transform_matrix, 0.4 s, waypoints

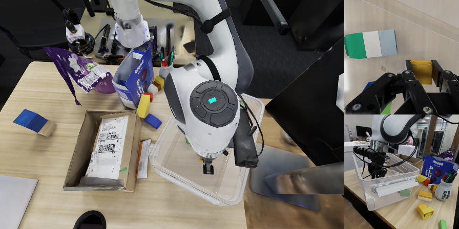R 637 313 25, 1 17 -99, 100 -6 0, 32. Camera 753 194 554, -46 1 -89, 1 100 1
matrix: 0.063 0.998 0.009 0.637 0.984 -0.064 0.168 0.313 0.169 -0.002 -0.986 0.025; gripper: 0.032

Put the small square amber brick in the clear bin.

matrix: 0.064 0.998 0.004 0.635 0.984 -0.063 0.168 0.312 0.168 -0.007 -0.986 0.026; gripper: 0.005
